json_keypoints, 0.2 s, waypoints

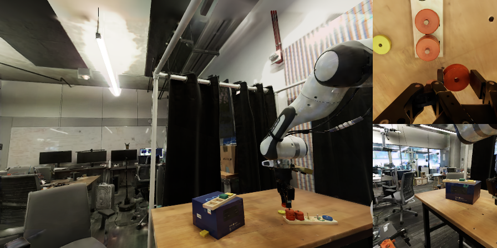R 461 -222 98, 2 -1 -100, -84 54 -3, 36. Camera -57 508 389, 90 -40 15, -40 -92 -5
{"arm": {"points": [458.2, -220.3, 218.4, 484.6, -237.2, 99.2, 437.5, -206.6, 97.7]}}

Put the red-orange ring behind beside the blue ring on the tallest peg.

{"arm": {"points": [476.6, -249.2, 213.0, 484.5, -254.2, 92.9, 467.0, -243.7, 93.1]}}
